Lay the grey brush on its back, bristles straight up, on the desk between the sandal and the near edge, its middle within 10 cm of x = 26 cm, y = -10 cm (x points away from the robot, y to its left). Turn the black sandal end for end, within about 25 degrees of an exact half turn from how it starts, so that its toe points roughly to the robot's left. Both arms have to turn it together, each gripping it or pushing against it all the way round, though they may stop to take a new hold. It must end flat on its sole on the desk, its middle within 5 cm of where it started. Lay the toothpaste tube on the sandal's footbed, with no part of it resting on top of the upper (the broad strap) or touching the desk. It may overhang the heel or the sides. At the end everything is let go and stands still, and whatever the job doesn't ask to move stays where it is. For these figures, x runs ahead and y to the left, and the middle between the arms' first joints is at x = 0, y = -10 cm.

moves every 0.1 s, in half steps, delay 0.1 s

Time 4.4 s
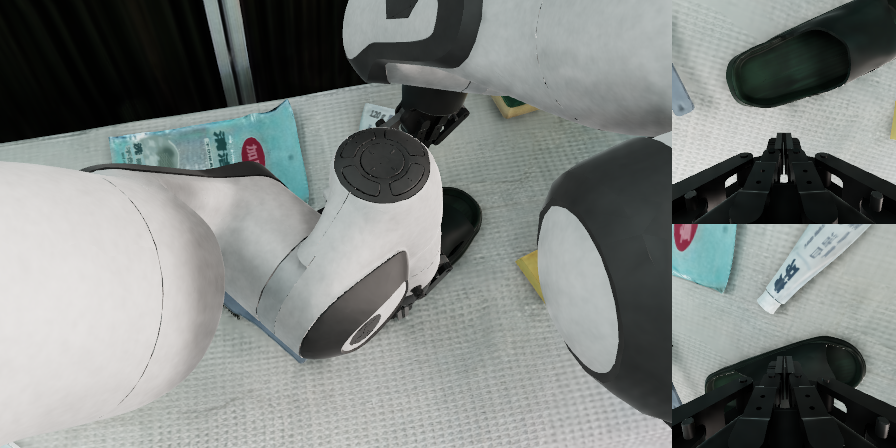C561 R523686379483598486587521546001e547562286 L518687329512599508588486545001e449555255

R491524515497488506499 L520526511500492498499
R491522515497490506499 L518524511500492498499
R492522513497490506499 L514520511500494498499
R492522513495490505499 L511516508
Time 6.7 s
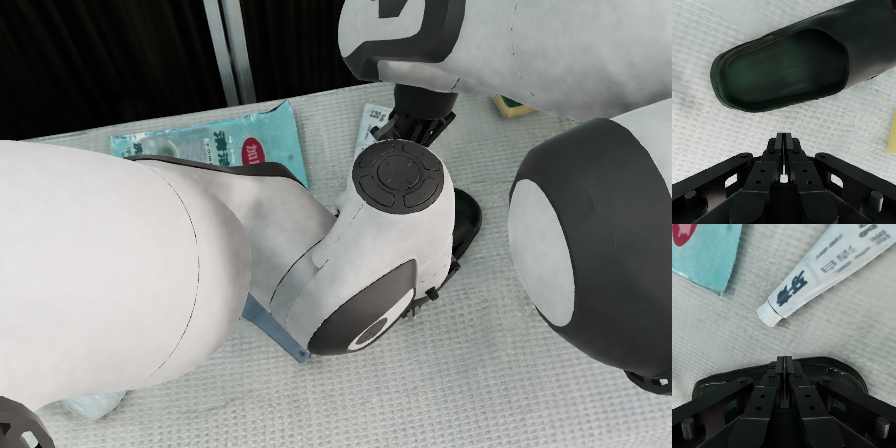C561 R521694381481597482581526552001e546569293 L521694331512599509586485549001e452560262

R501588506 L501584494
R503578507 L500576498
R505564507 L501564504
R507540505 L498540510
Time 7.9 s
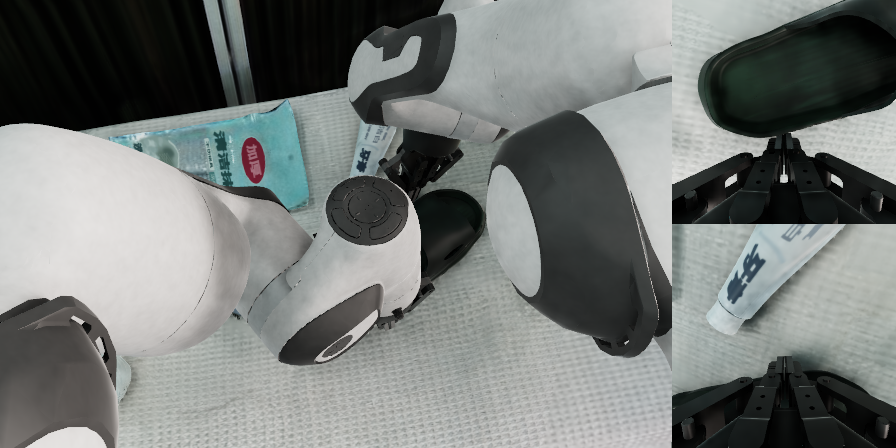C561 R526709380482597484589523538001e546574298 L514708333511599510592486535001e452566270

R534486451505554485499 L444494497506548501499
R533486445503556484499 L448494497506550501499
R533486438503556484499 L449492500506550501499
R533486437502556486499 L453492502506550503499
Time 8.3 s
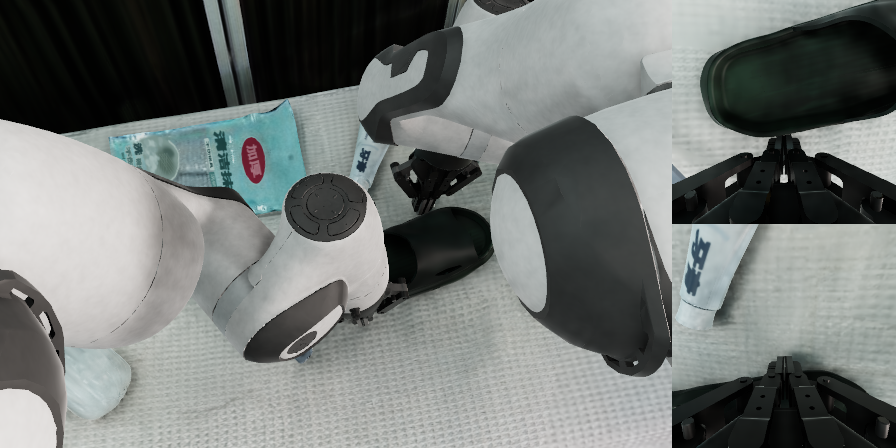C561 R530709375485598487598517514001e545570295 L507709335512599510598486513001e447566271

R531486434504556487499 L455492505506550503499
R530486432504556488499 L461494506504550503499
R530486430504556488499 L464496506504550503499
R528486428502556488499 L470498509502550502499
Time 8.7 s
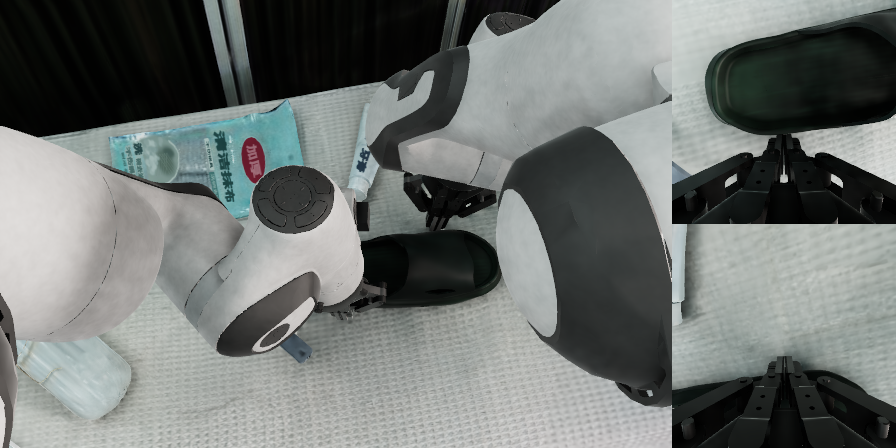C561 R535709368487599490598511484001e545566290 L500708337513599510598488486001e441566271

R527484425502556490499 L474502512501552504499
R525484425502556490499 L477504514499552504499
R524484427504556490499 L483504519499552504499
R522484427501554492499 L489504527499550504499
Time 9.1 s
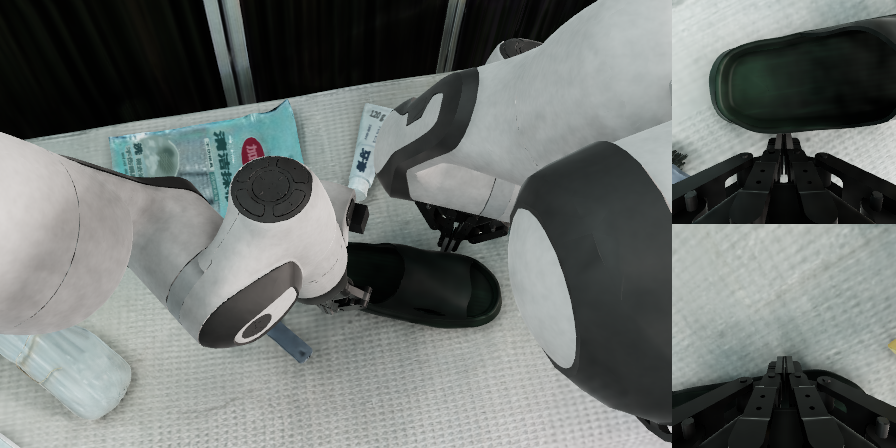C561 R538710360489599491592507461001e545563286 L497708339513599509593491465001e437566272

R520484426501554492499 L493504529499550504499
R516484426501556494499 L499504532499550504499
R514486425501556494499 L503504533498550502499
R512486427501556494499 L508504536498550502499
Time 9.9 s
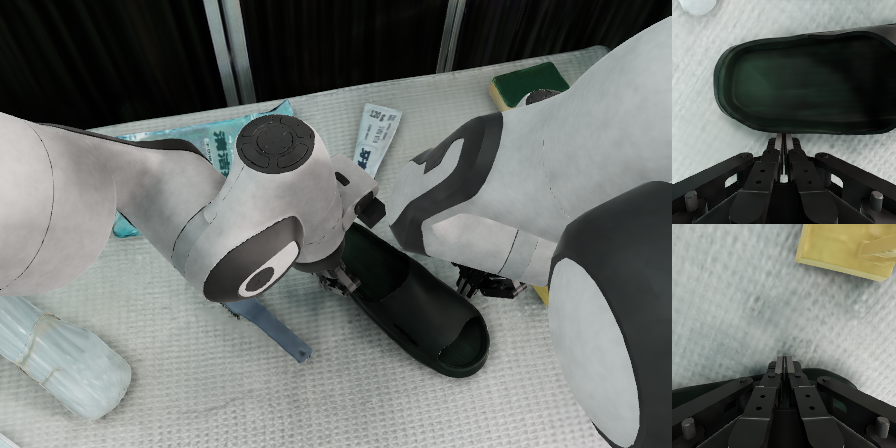C561 R543709343490599491557499418001e546557277 L497708348512599505565496424001e432572278

R496488439497556495499 L529504545496550499499
R491488444497554495499 L533504546494552499499
R488488447497554495499 L535504546494552499499
R485490453495554495499 L539506547494552499499
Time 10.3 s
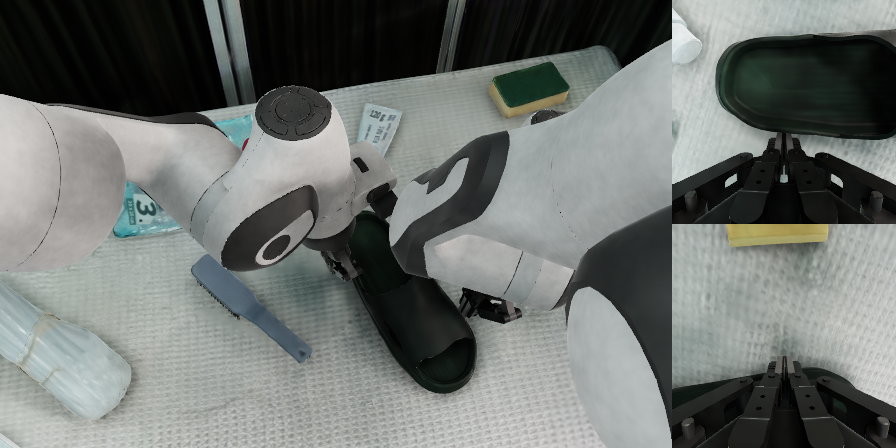C561 R542709336489599490534494406001e546555274 L500708355511599502545497411001e432577282

R485490457494556497499 L543506548494550497499
R482492463492556497499 L549506549492550497499
R479492466492556497499 L551506549492550497499
R475492469490554496499 L555506550492552497499
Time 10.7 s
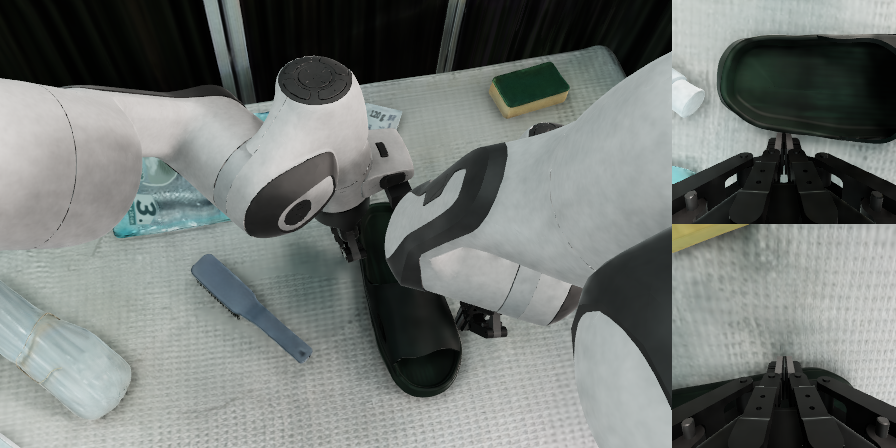C561 R541709332488599488511490401001e546554272 L504708360510599499525496403001e433583286

R470492473488554498499 L557506548490552496499
R467492478486554498499 L559504546490552496499
R466492484486554498499 L559504546491552494499
R464492494484554497499 L559504546489550494499
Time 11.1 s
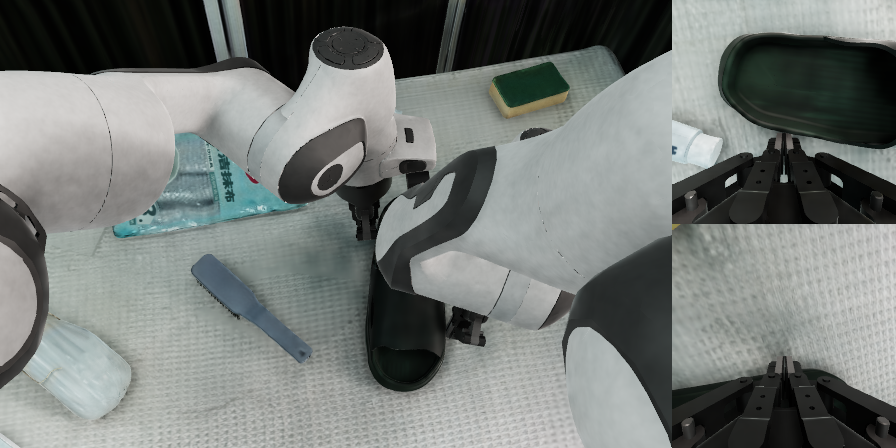C561 R536709329486598485481482403001e545554272 L512708368509599494498494400001e437592291

R463492502484554497499 L557502546489550494499
R464494508483552495499 L556500542489548494499
R468498511485548493499 L551498537489544492499
R474502510487538494499 L542496529489536492499
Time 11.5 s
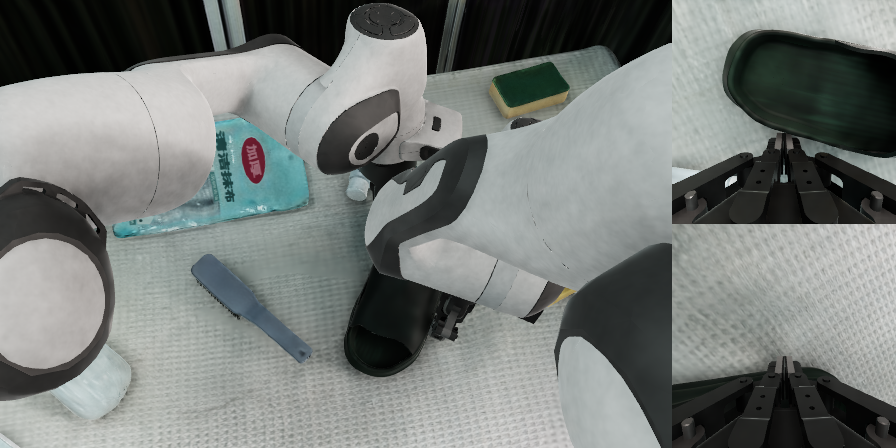C561 R531708330481596481458475413001e544555272 L519709373506599490475491404001e444601294

R478504509487534494499 L534494526489532492499
R480504509489530494499 L529494521489528492499
R482504509489528492499 L526492516489526492499
R485504508489526492499 L526492514489524490499
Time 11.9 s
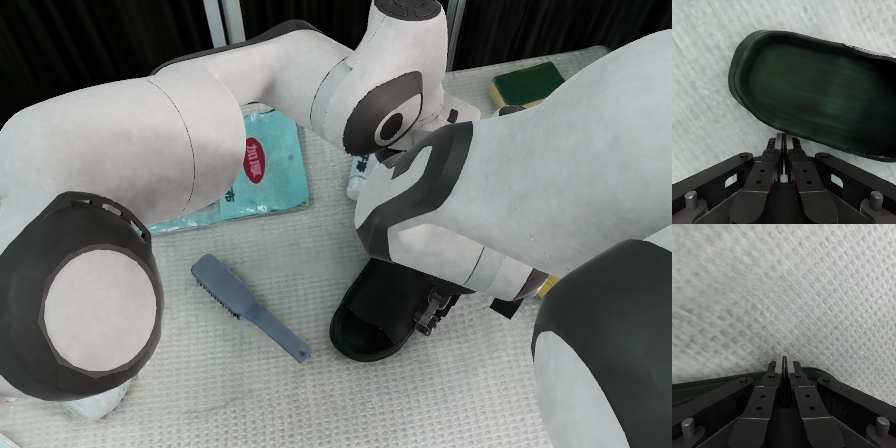C561 R527708331479595478447471420001e543556273 L523709376505599487463490408001e449606296

R487504506491520494499 L521490510491520490499
R489504506493518495499 L521490508491518490499
R489504506493520495499 L519488507489520492499
R491504505493516495499 L517488505491516492499
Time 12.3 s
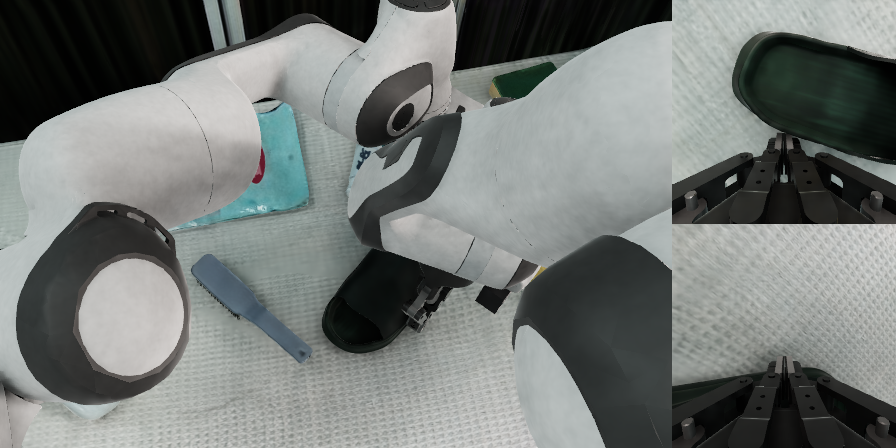C561 R525708332478595476440468427001e541556274 L525709377505599485455489411001e452611296

R493504503495512493499 L516488503491512492499
R498504502497508493499 L512488500491508492499
R500504500499506494499 L506488499491506492499
R502504498499504496499 L507488497493504493499
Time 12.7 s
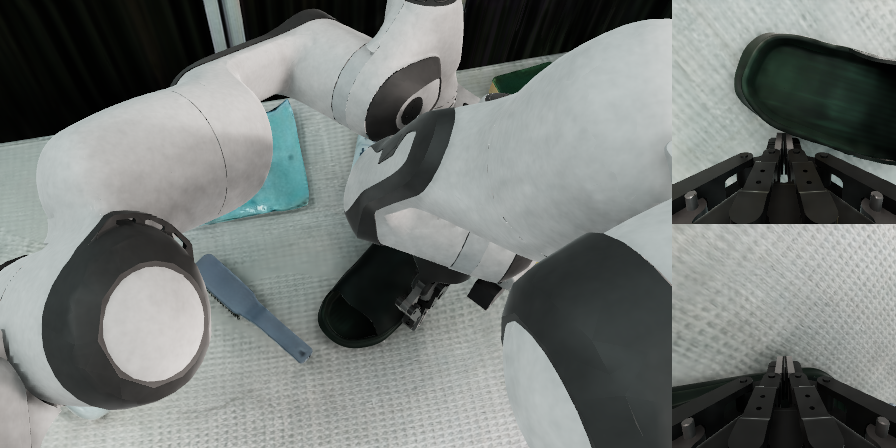C561 R524708333478594475437467430001e540557275 L526710378504599484452488413001e455613296

R504504499499504496499 L505488497493504491499
R502504498 L505488495493504493499
R502502498 L503490496495502493499
L501494496
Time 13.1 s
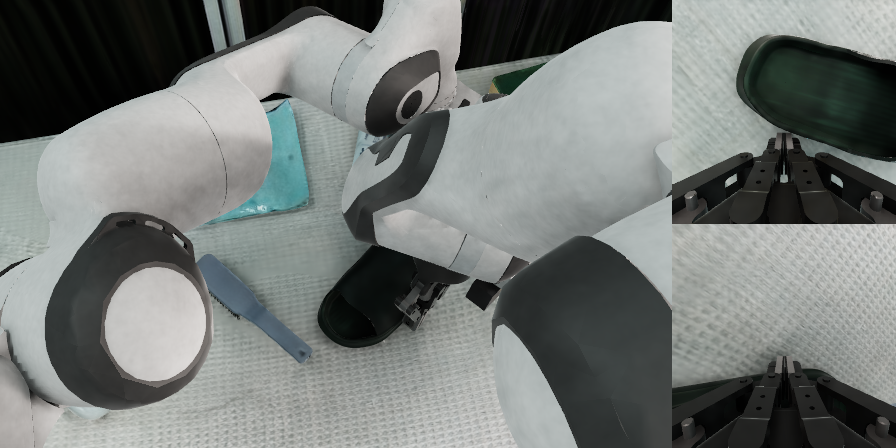C561 R524708333479595475435467431001e540557275 L527708378506598482450487414001e455614296

hold
hold
L499502496
L501502496
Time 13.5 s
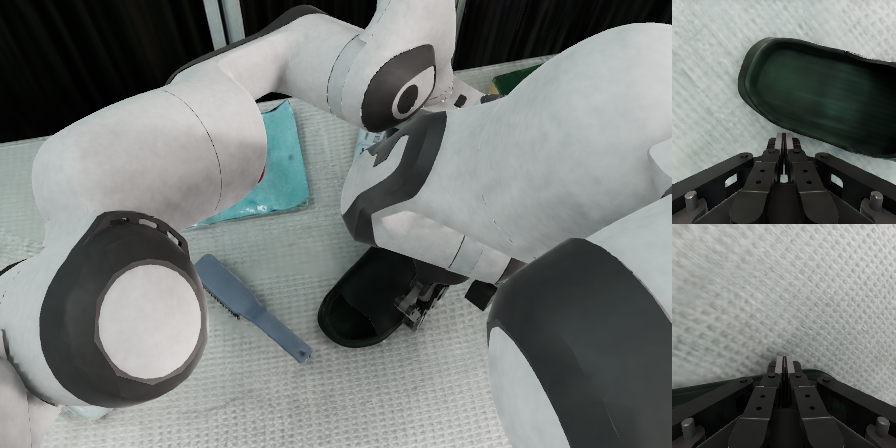C561 R524708333479595475435468432001e539557275 L527708378508598481450487414001e454614296

hold
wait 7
R503490496 L493490507502500502540
R505478495 L488482512502500502540
R508446491 L483454519502500502540
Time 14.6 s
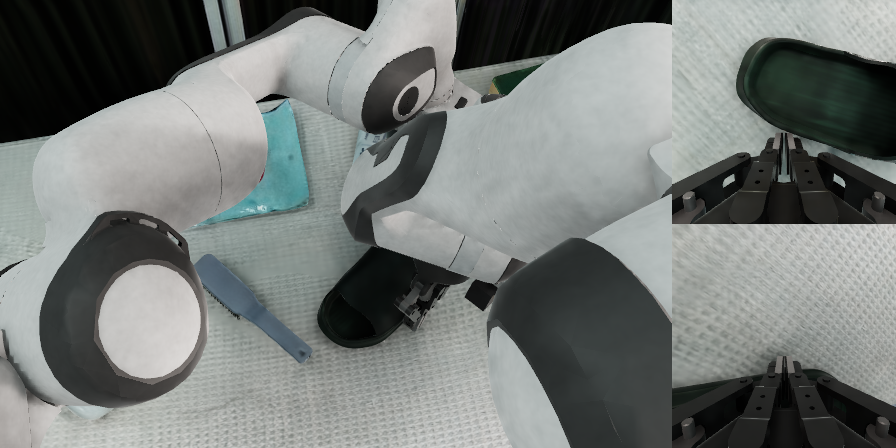C561 R524708333479594475435467432001e540557274 L527708378508598481450487415013e454614296

R510414487 L476428524500500502540
R518386489504496501499 L476402524500504502540
R525368486506492503499 L478384523500506502540
R542382491508484501499 L483398519502514500534
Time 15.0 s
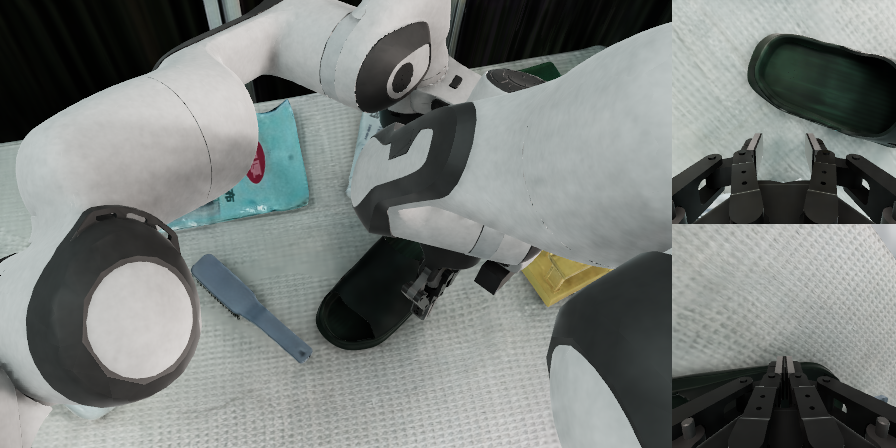C561 R527697334482595475436469430001e547553268 L524697381508598482450488415048e454610296

R558404495512476502499 L485420516502522500526
R552436494510480502499 L490452511502520500517
R563460498510474500499 L490478513502526500509
R574474506512466500499 L489494516502532500500
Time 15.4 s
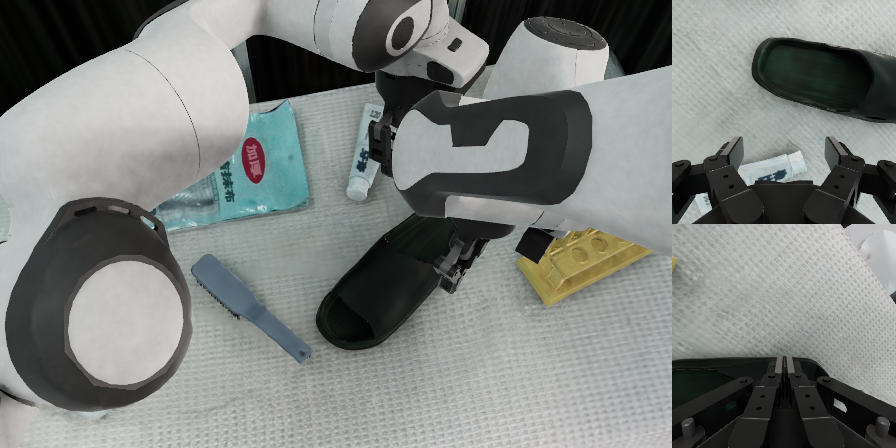C561 R535685336485596478443473422001e557548260 L523687383506598483441490420074e454606295

R574482508512466500499 L489500516504532501500
R579482513512464500499 L488502524506538501500
R584478518514460498499 L487506530508542501500
R568480515514466500499 L487506528508536503500
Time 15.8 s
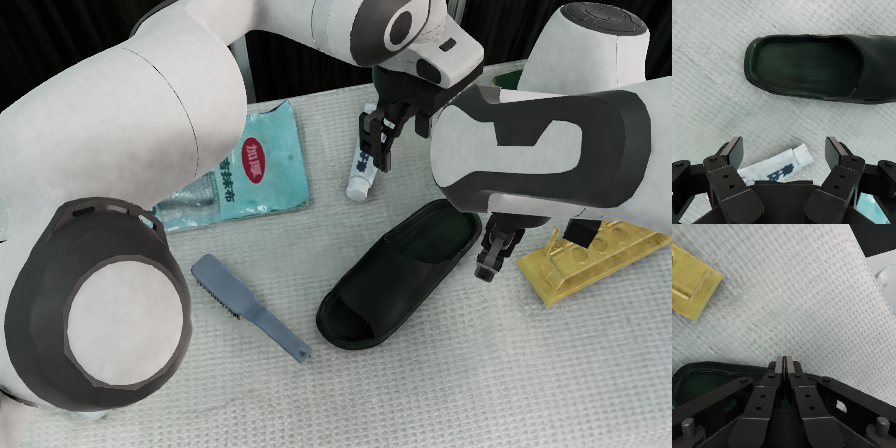C561 R545683339489597480455477414001e560548258 L521687384506599484429493430074e454606295

R566478519514466500499 L487508532510540504500
R565478523516464501499 L486510534510546504500
R565480525516466499499 L484510538512550502500
R563480525516468499499 L483510540514554502500
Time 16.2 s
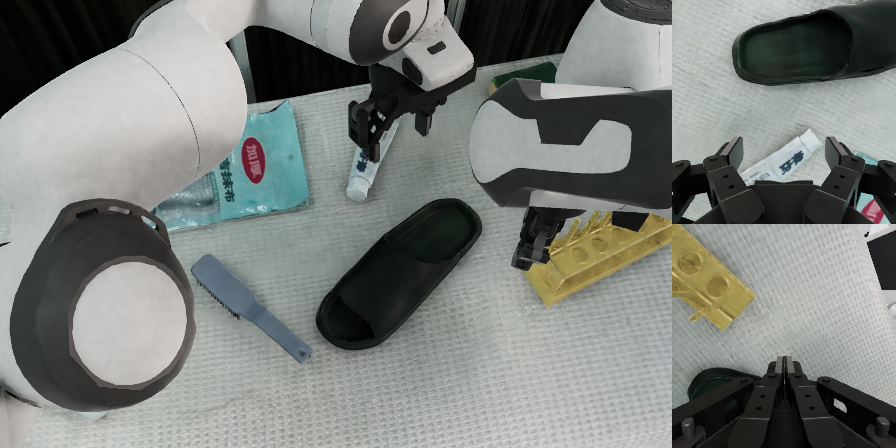C561 R556680342493598484471482406001e563547257 L519687387503599487414496449074e454607295

R559482524514470498499 L483510540514554502500
R555482523514470498499 L485510540514556500500
R555484523514472498499 L485510540514556500500
R555484523516472499499 L485512540514556500500
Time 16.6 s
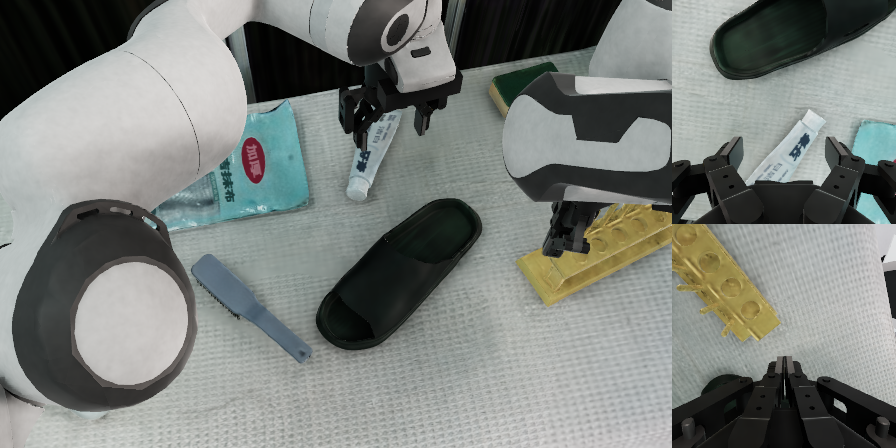C561 R564679344496599487482486403001e565547256 L518687390501600491404498472074e454607295

R555484523516472499499 L484512538514556498500
R555484523516470499499 L484512536514556498500
R555482521514470498499 L483514532514554498500
R555482521514470498499 L483516530514554500500
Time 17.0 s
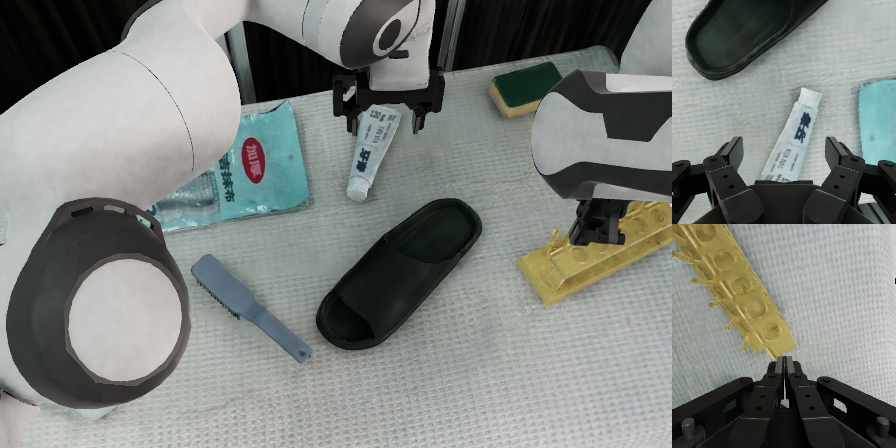C561 R573677347499600492495492400001e567547255 L515688395501600497400501503074e452607295

R551484521514474500499 L486526526512546500500
R543486519514476500499 L488530524510536500500
R536488516512480500499 L490534523508526499500
R522490512510484500499 L495528519506518501500
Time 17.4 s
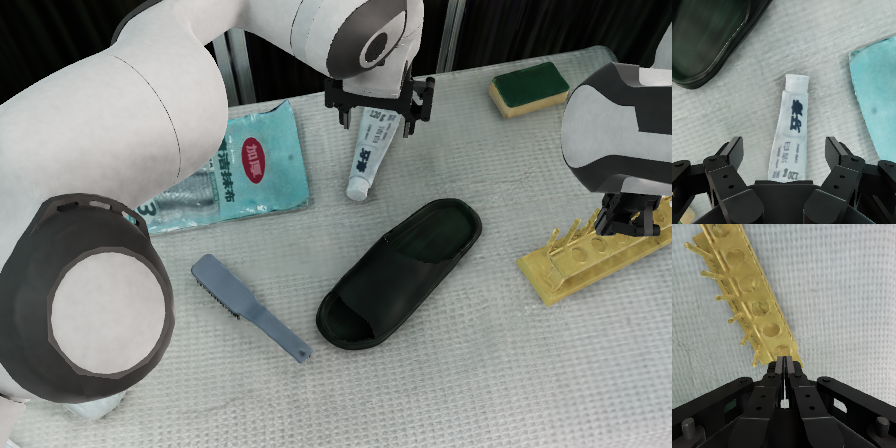C561 R580676350499600495505495400001e568547255 L513692397501600501403501522074e450608296

R516490511508488499499 L495528517506512501500
R513492510508490499499 L497524518506508501500
R513492508509490497499 L497524520506506501500
R515492509509490497499 L495524519506504501500
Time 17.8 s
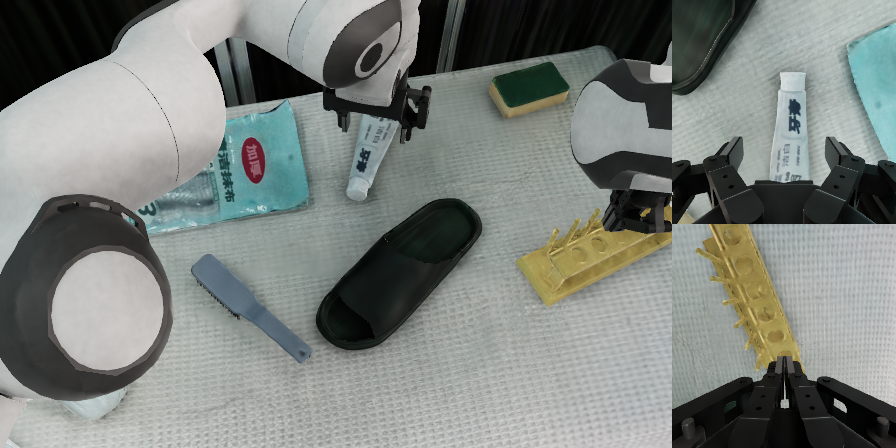C561 R581675350499600496508496400001e568547255 L513694397502600502404501526074e450609296

R515492507508490499499 L492526521506504501500
R515492507508490499499 L492528521506504503500
R513492506508492499499 L492522521
R511492506508494499499 L495516519
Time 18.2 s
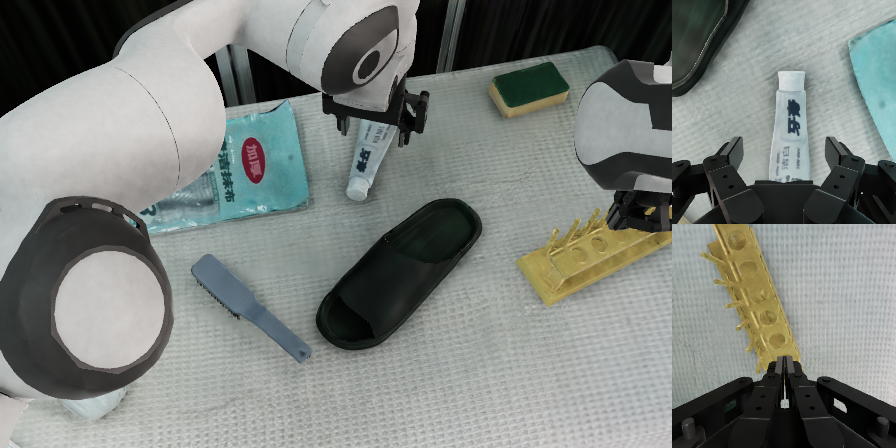C561 R582675351500600497511497401001e568547254 L513697398502600502404502527074e449610296

R507494505506494499499 L497510520
R505494505506494499499 L496508522
R505494505506494499499 L496506522
R505494505506494499499 L496506522
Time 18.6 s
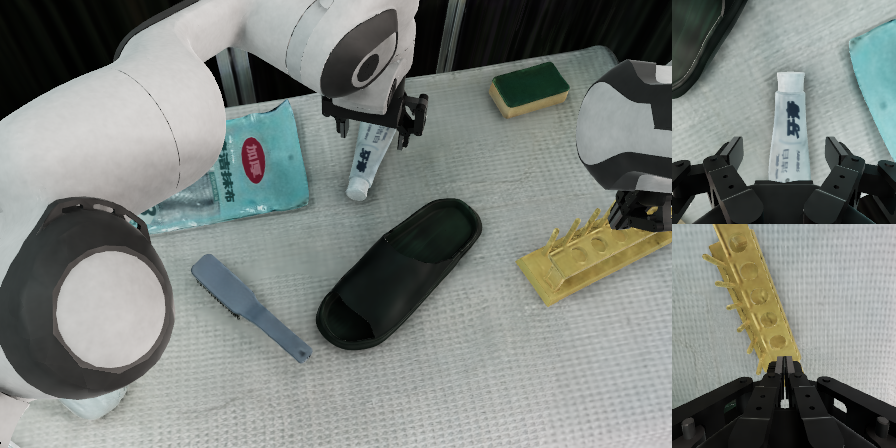C561 R582675351500600497511497401001e568547254 L513698398502600502404501528074e450611296

R504494503506496501499 L499506518
L502506512
L503504509
R497502495 L503502505
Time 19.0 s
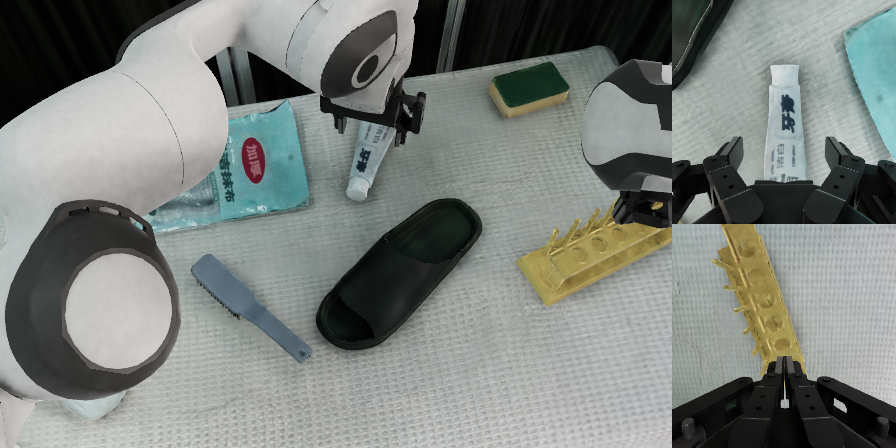C561 R584674352500600500513500401001e569547254 L512699400501600504404500529074e450612297

R497504495
R496504497
hold
L496498497
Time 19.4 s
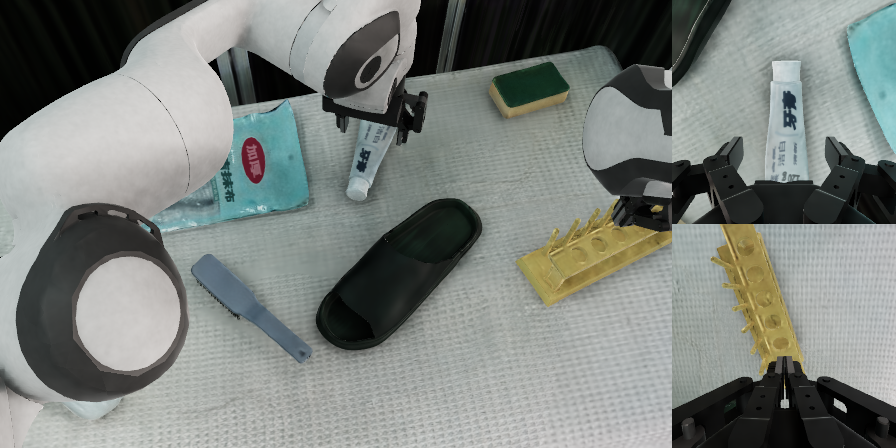C561 R583674351500600500513500401001e569547253 L513699401501600504404500528074e451613297

L496500497
L499500496
L499500496
L499498496
L499498496
L499516496
L499534496
L499534496
L502540498
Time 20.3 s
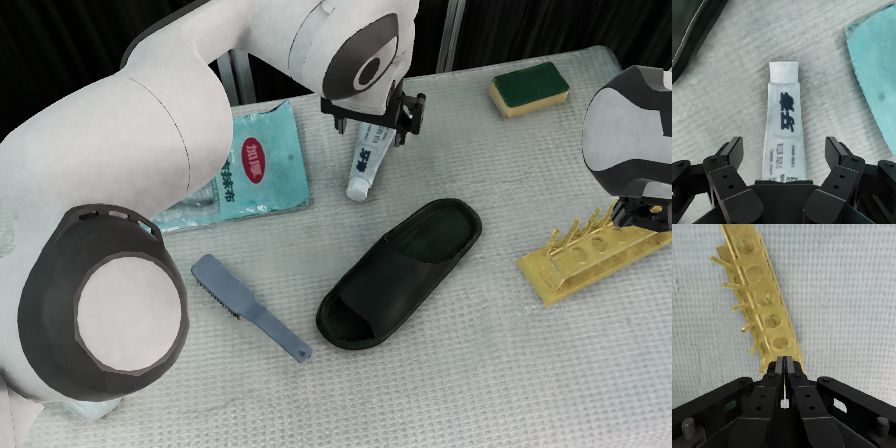C561 R583674351500600500513500401001e569547253 L512701400500600504404499528074e451614297

L506540501
L506536503
L507526505
L505522507
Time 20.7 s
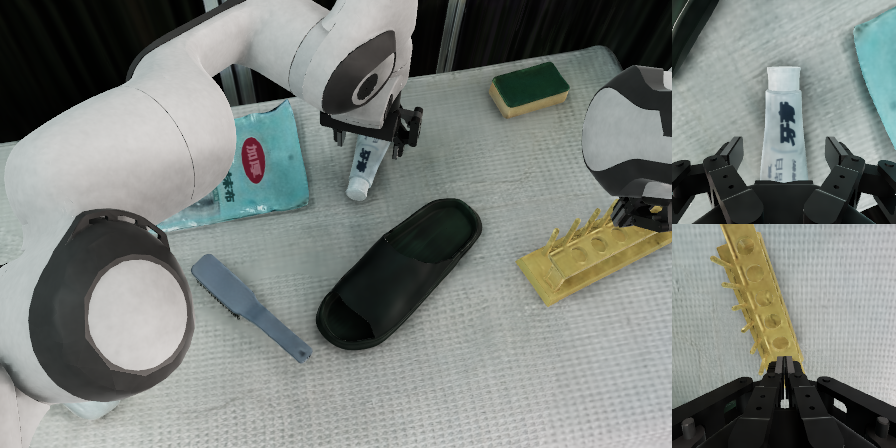C561 R583674351500600500513500401001e569547253 L512707399500600503404500528074e451616297

L505518509
L505518509
L504520511
L506522511
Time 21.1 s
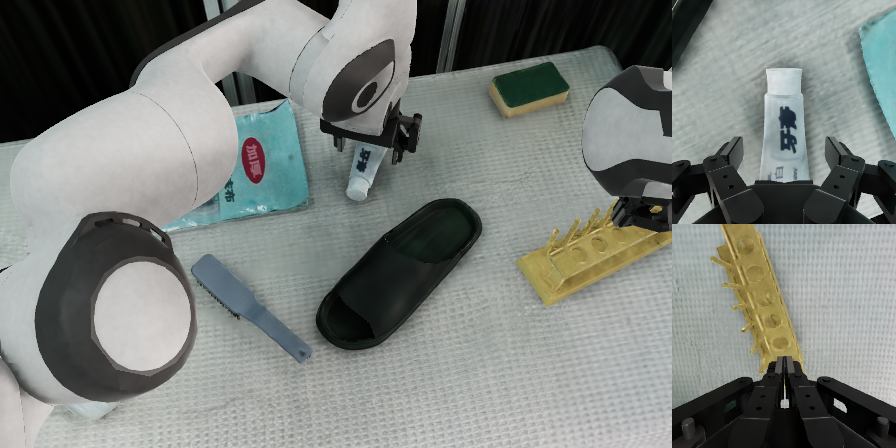C561 R583674351500600500513500401001e569547253 L511709399500600503404500529074e452617297

L506520511
L507516509
L507510509
L504504511
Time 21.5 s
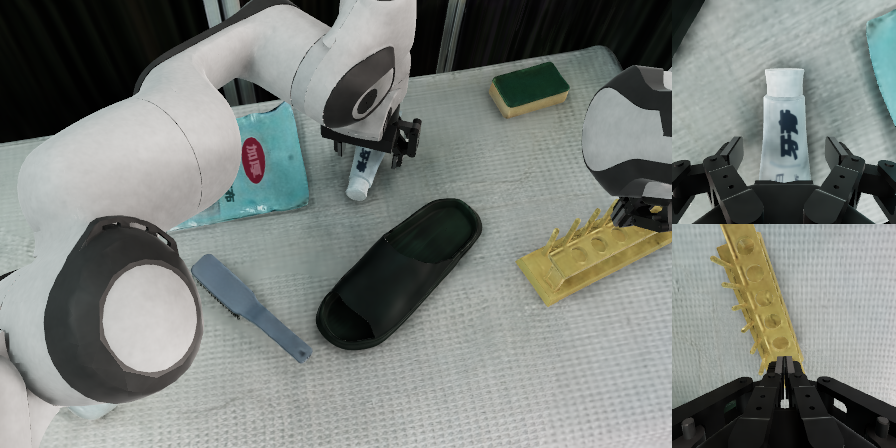C561 R583674351500600500513500401001e569547253 L512712399500600503404500529074e452619297

L504502511
L504500511
L505502509
L505502507
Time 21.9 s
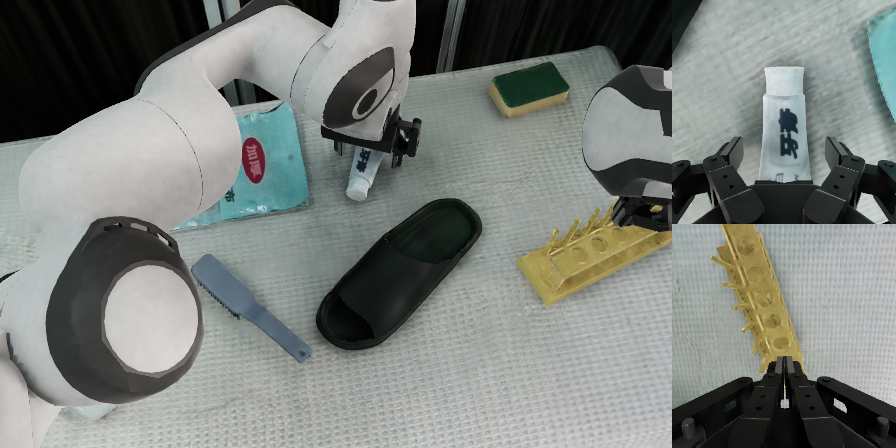C561 R583674351500600500513500401001e569547253 L512712400501600503404500529074e452619297

L503502505
L502502502
hold
hold
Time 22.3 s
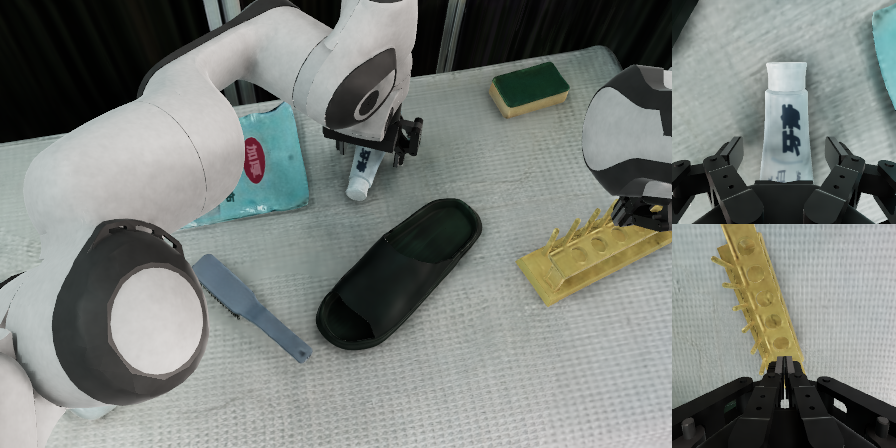C561 R583674351500600500513500401001e569547253 L512712400501600504404500528074e453620297

hold
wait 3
L500500500498500500460
L500500500498500500460
L500500500498500500460
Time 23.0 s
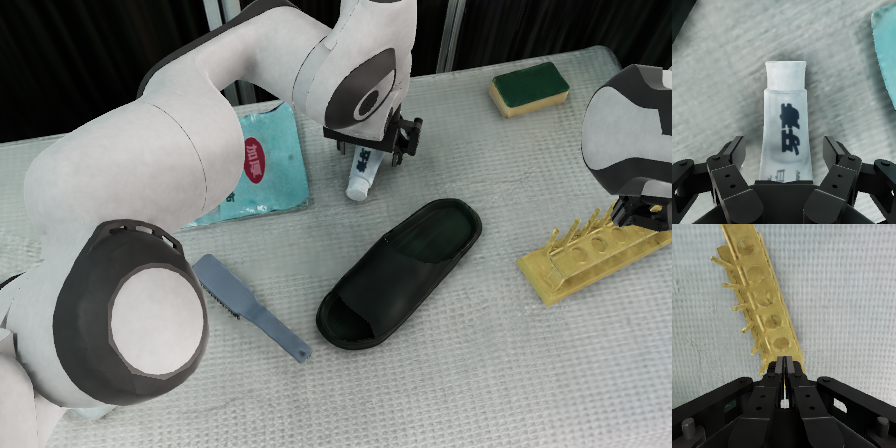C561 R583674351500600500513500401001e569547253 L512712400501600504404500529066e453620297

L500500498498500500460
L501500496498500500460
L501500496498500500460
L501488496498500500460
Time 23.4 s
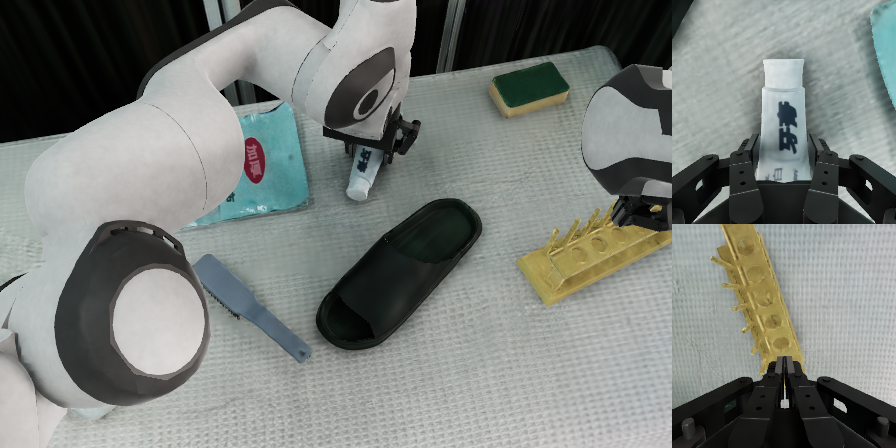C561 R583674351500600500513500401001e569547253 L512712401501600505404500529043e453620297

L501474496498500500460
L501440496
L501404494
L504372487498504500490
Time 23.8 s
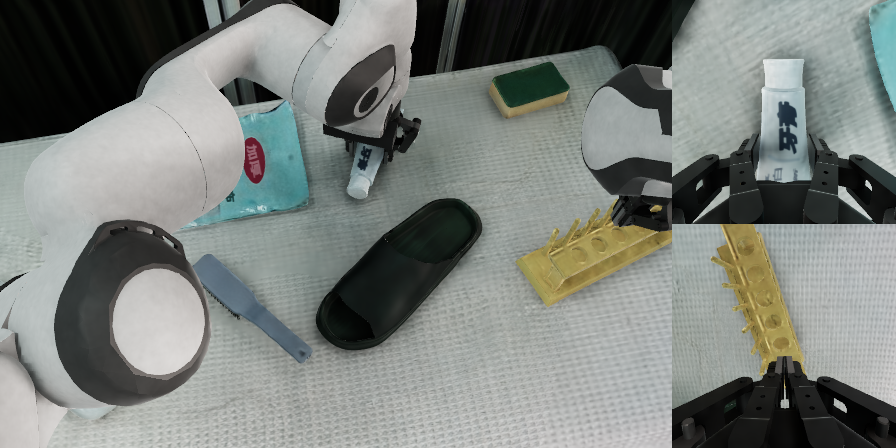C561 R583674351500600500513500401001e569547253 L512710401501600505404500529043e453619297

L506350479500510500490
L518370454500518498490
L528400430502526498490
L520440426500524500490
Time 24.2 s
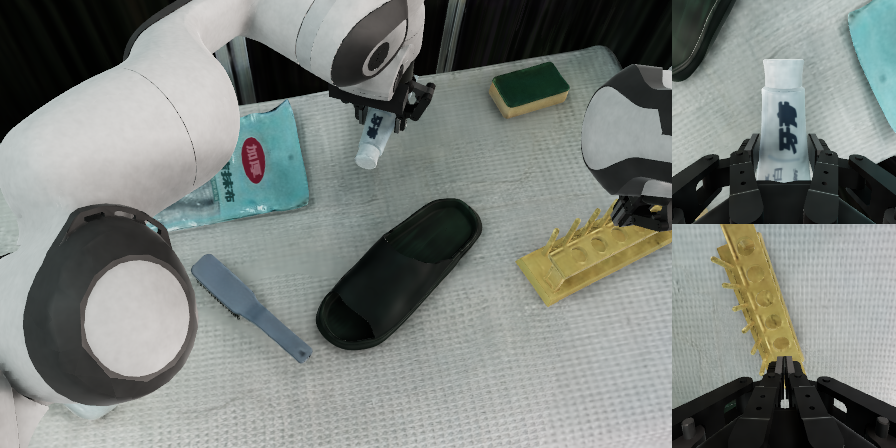C561 R583674351500600500513500401001e569547253 L516692402503600507406501534043e453610296

L526474415500528500490
L533492410502530498490
L540500403505534497490
L525498421505526497490
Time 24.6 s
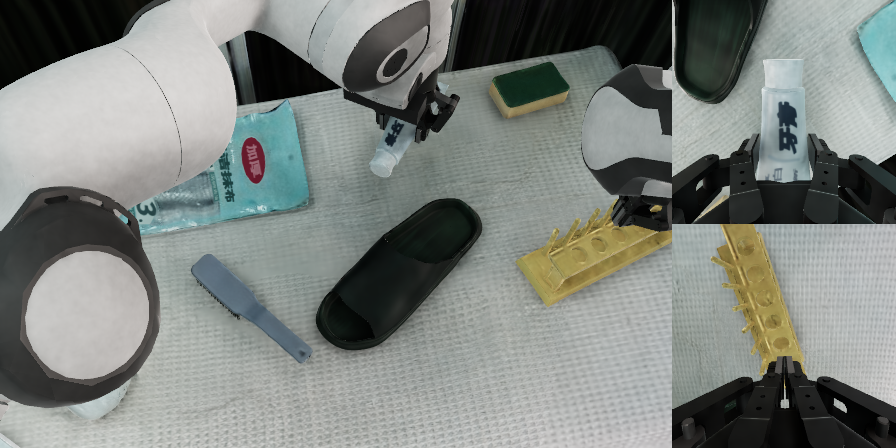C561 R583674351500600500513500401001e569547253 L523687393505600507411501546043e449602294

L523494421507526497490
L521490422508526499490
L523490423510528500490
L520492426508526499490
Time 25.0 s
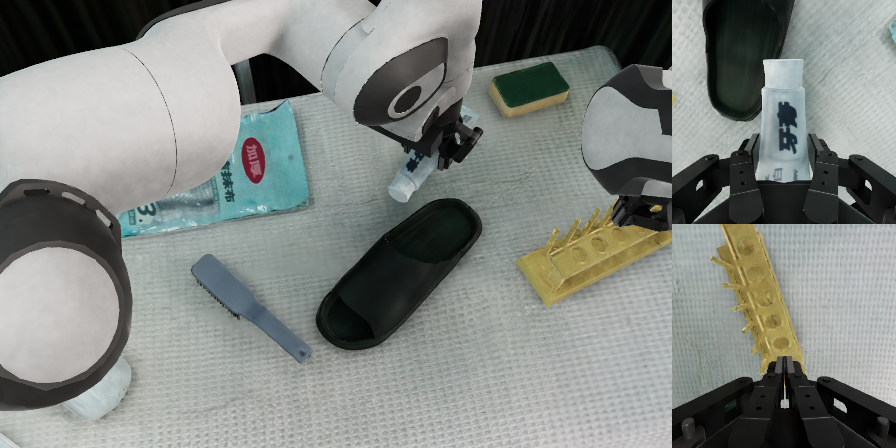C561 R583674351500600500513500401001e569547253 L532689382509599508419503559043e447597293

L515492434508522499490
L507492444508518501490
L502492454506516501490
L497490459506514501490
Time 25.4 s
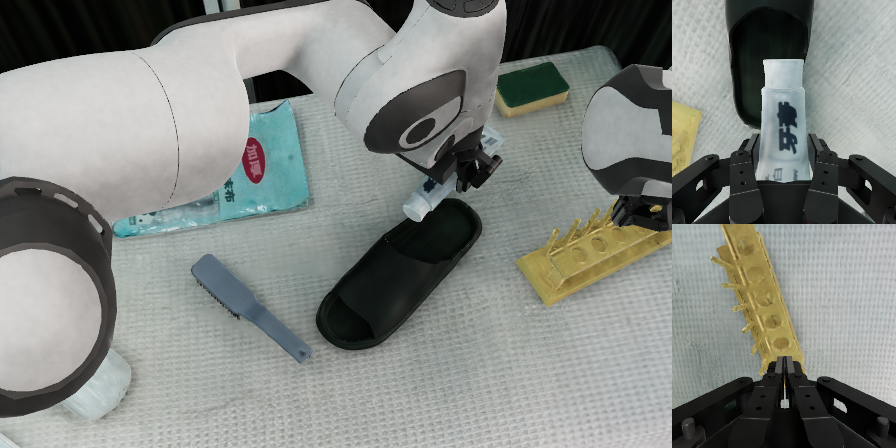C561 R583674351500600500513500401001e569547253 L536689376511599509425502566043e446594291

L496490465506512499490
L495490467506510499490
L493490470506508501490
L493490470504508501490
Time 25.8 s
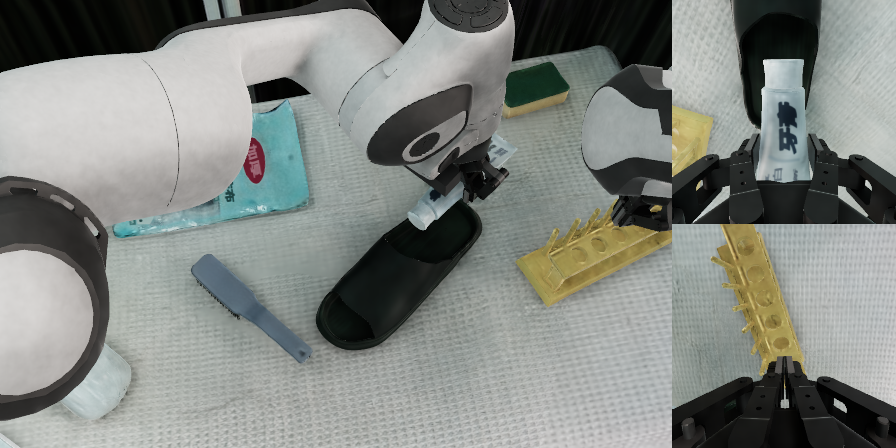C561 R583674351500600500513500401001e569547253 L538689373512599510429502570043e446593291

L495490471504508501490
L492490474504506501490
L489490478504504501490
L487490482
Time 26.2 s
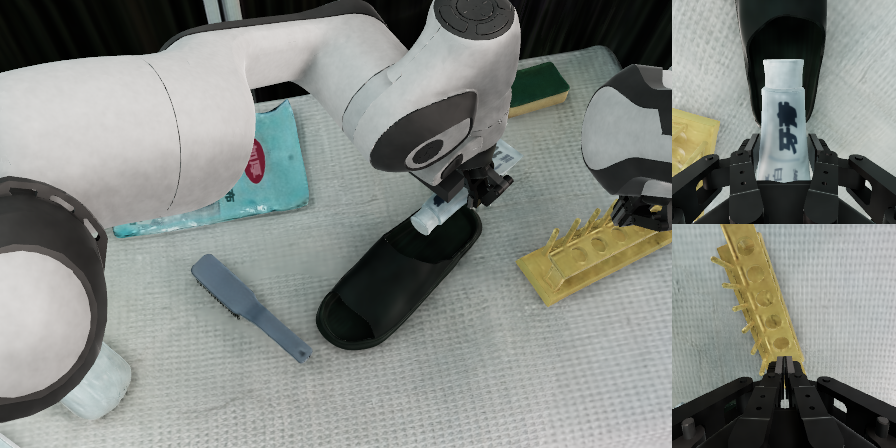C561 R583674351500600500513500401001e569547253 L539689371512599510430502572042e446592291

L487488484
L485488483
L487492484
L489498482
